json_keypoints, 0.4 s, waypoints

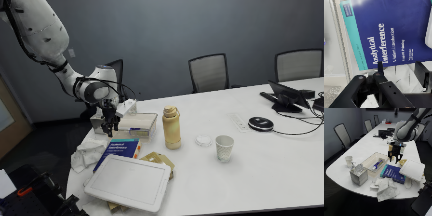R 527 70 166, -5 15 -99, -95 -31 0, 52. Camera 141 -562 628, 71 54 -46, 56 -82 -11
{"arm": {"points": [533.1, 51.9, 284.1, 561.5, 81.2, 165.6, 492.7, 58.8, 165.7]}}

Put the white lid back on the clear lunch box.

{"arm": {"points": [414.8, -66.3, 292.4, 451.1, -41.5, 174.9, 382.1, -64.9, 171.3]}}
